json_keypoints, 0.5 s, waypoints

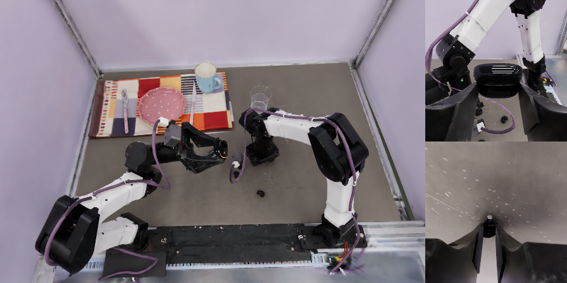R 281 -141 14, -6 -2 -100, 90 42 -6, 17. L 173 38 288, 0 -97 25, -100 1 1, 54. Camera -179 29 951, 50 3 -87, -1 -100 -5
{"right": {"points": [288.2, -138.5, 133.7, 264.0, -148.5, 15.2, 297.4, -132.8, 12.8]}, "left": {"points": [173.3, 154.1, 258.3, 136.1, 38.1, 288.6, 209.8, 37.7, 287.8]}}

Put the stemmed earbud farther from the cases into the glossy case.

{"right": {"points": [289.2, -132.2, 136.6, 272.8, -139.9, 16.9, 298.8, -120.9, 16.5]}, "left": {"points": [173.0, 154.1, 258.2, 156.3, 38.0, 288.3, 189.2, 37.8, 287.9]}}
